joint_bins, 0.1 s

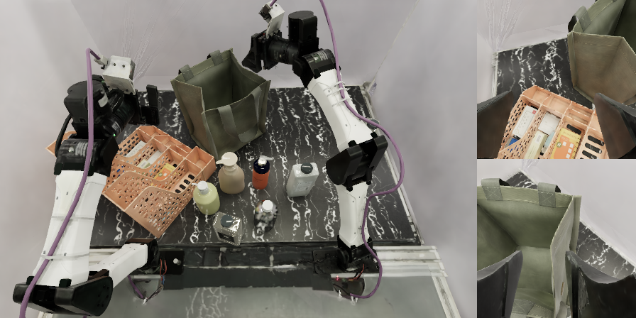R joints 21 126 142 -33 -28 -1, 529 -17 352, 63 74 -25, 74 -66 -10, 49. L joints -3 63 78 -30 3 7, 342 278 371, 96 -11 -24, -14 -98 -12, 90. Camera -125 10 846, 51 2 -86, 0 -100 -2

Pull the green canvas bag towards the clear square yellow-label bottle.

129 130 125 130 128 126 136 128 128 128 128 128 128 255
